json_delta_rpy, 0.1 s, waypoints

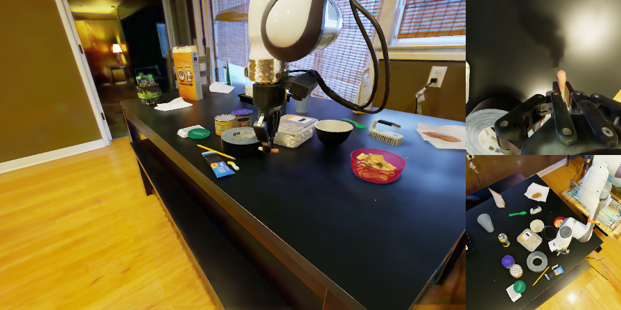R 539 118 75, 0 -1 -100, -39 92 0, 12. Camera 170 510 324, 72 -54 -45, -62 -78 -6

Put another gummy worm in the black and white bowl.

{"arm": {"position": {"x": 0.7, "y": -0.3, "z": -1.5}, "rotation": {"roll": 0.5, "pitch": -0.3, "yaw": 0.8}, "grip": 0.00}}
